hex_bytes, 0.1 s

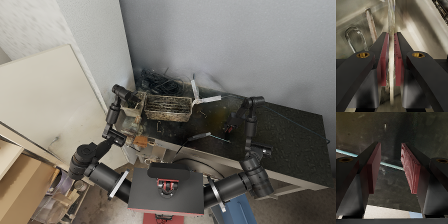R 480 1222 592, -3 100 -2, 100 2 -9, 25. L -204 1187 834, 26 88 39, 81 3 -59, 6. Camera 1314, 2 85 52, 100 -2 0

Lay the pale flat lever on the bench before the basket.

800800800800800800B587FE7FF805800800800FE3
